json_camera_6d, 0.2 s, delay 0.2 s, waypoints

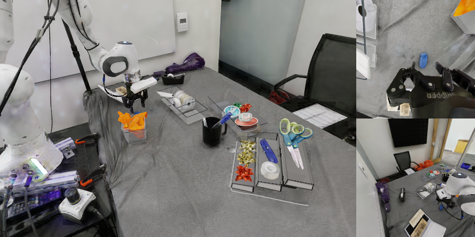R -215 -51 1107, 6 82 57, -70 44 -56, 66. Camera 618, -7 -82 -57
{"arm": {"position": [-0.215, -0.051, 1.107], "rotation": [0.708, 0.367, -0.603, -0.703, 0.440, -0.558], "gripper": 0.066}}

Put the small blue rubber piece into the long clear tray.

{"arm": {"position": [-0.211, -0.036, 1.121], "rotation": [0.694, 0.374, -0.616, -0.717, 0.439, -0.541], "gripper": 0.066}}
